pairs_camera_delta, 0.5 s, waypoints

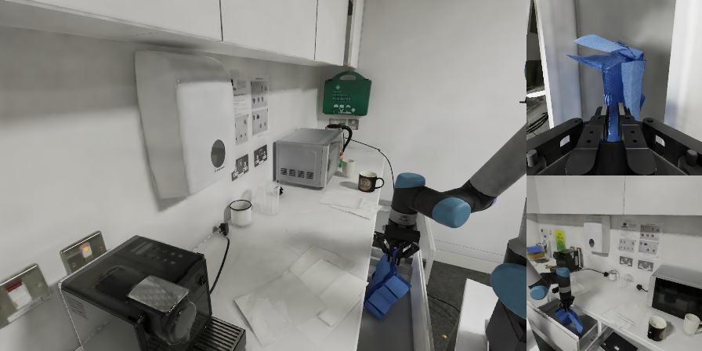R 438 284 858, 1 94 35, -90 -15 41, 9. Camera 576, -2 -93 -35

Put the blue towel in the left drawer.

position x=+8 y=+59 z=+20 rotation rx=+3.3 ry=-2.6 rz=+6.1 grip=-9
